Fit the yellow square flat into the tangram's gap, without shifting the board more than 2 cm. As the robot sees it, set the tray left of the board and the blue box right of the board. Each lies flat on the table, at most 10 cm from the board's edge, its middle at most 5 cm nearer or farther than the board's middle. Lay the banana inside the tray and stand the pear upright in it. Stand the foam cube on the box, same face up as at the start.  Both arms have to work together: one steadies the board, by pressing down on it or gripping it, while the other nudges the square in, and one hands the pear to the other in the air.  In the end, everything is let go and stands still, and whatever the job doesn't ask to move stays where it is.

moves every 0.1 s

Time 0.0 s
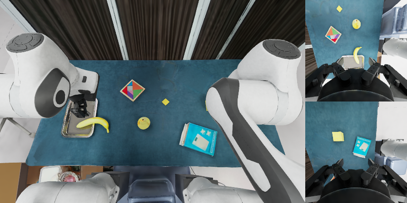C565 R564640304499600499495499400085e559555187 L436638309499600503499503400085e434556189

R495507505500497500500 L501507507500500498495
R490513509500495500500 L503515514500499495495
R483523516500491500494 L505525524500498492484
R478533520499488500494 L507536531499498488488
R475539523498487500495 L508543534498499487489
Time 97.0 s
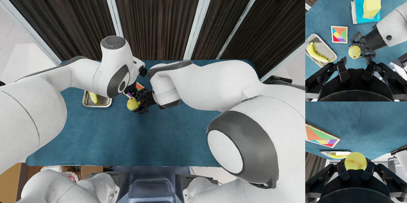C565 R471688330419558497504500400065e550561266 L474661329501600498580498440065e434547230

L496498501502501503500
L497498501
L498498500
L499498499
hold
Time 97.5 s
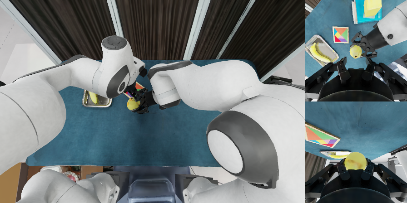C565 R471688330419558497504500400065e550561266 L473661330499600500579501439065e434547230

hold
hold
hold
hold
hold
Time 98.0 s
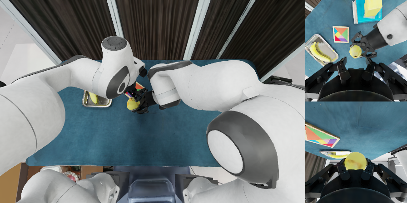C565 R470688330418558497504499400065e550561266 L473661329499600500580501439065e433547229

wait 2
L498509501
L497518501
L496525501
L496529501
L496528503
L496522505
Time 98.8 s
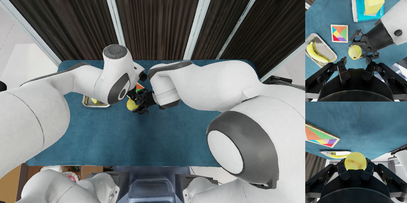C565 R470688330418558496504499400065e550561266 L473667328499600501580501439065e434547231

L497518506
L497516507
L497515507
L497514506
L497514506
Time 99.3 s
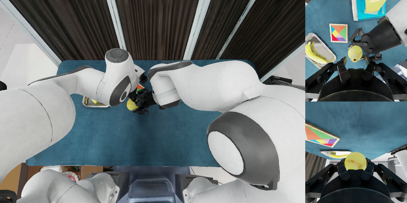C565 R470688330418558497504500400065e550560266 L473671328499600501579501439065e436547233

L497515506
L497514506
L497512505
L497509505
L497507506499500499493
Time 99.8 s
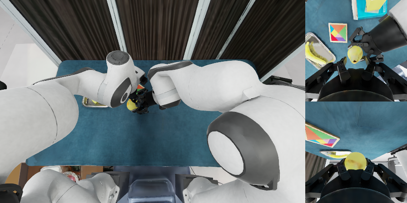C565 R470688330418558497504500400065e550560266 L473673328499600501579501439065e436547235

L497506506499500499493
L497506506499500499485
L497505505499500500491
L498504504499500500460
L500502504499501499460
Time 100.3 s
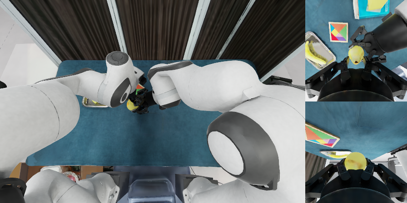C565 R471688330418558497504499400065e550560266 L471675329499600501580501440042e437548236

L501500504499501499460
L501499503500501499464
L501499503500500500464
L501499502500500500464
L500499502
R499501499 L500499502
R498501498
R498501498
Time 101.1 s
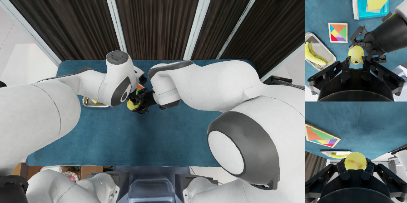C565 R471688331418558497503499400065e550560266 L472675329499600500580501439036e437548236

R498501498
R498501498
R498501498
R499501498
R499501498
R499501498
R499501498
R499501498
R499501498
R499501498
R499501498
R499501498
R499501498
R500500498500500500520
R501500498500500500520
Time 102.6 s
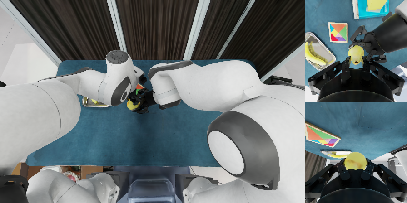C565 R471688331418558497503500400065e550560266 L472675329499600500580501440036e437548237

R504498498500500500520
R507496499500500500514
R517490502 L500502498
R526484502 L500502498
R537475503 L500502498
